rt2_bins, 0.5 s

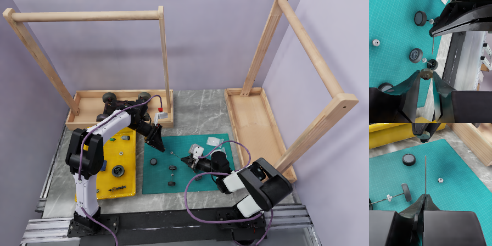R 249 -72 85, 48 86 -16, 88 -46 12, 1. L 295 23 124, -30 -82 -49, -59 -24 77, 19. Camera -156 -49 972, 57 -3 -82, -5 -100 1

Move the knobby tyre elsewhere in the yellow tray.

0 128 128 128 128 128 128 255 126 123 124 128 128 128 218
